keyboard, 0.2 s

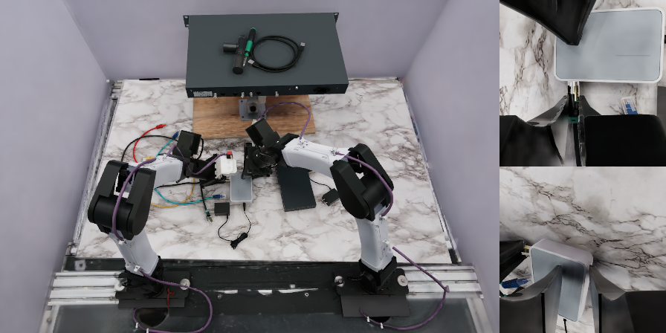R 0 933 494, -40 87 30, 92 38 14, 30. L -85 938 481, 74 65 16, 8 16 -98, 12. Camera 965, 0 87 49, 100 0 0

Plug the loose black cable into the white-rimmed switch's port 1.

R> x1 L> a7 r2 w1 k1 q5 j4 x12
